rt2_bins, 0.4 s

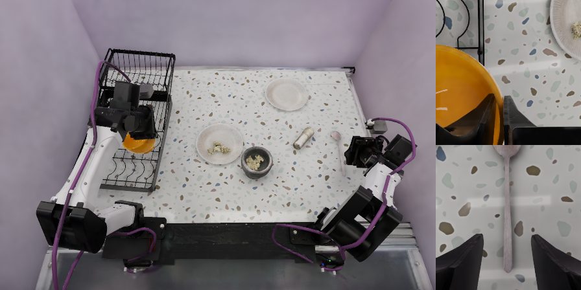R 264 -430 99, 79 2 -61, 1 -100 -1, 43. L 255 247 191, 53 -18 -83, -1 -98 20, 8. Camera -195 32 942, 49 1 -87, 4 -100 1

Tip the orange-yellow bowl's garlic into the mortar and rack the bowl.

0 128 128 128 128 128 128 128 131 168 119 153 98 126 255
